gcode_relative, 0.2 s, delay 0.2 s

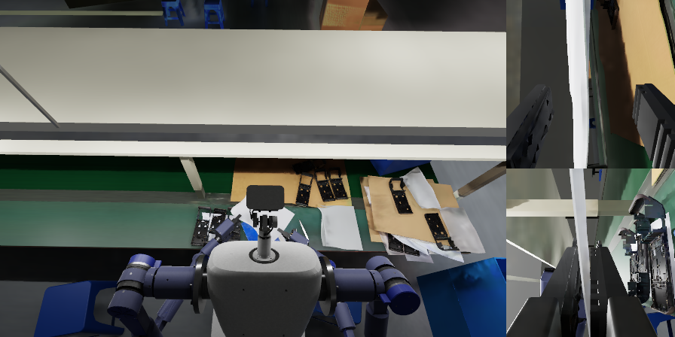R 292 -102 159, 58 81 -2, -1 -2 -100, 4. L 355 110 160, 76 -63 -14, -11 8 -99, 35. Camera -94 32 1398, 52 0 -85, 1 -100 0

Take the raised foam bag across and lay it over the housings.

T1 G91 G1 X0.0 Y0.0 Z0.0 A0.0 B0.0 C0.0 S0.0
T2 G91 G1 X2.7 Y-2.5 Z-0.2 A0.0 B0.0 C0.0 S34.4
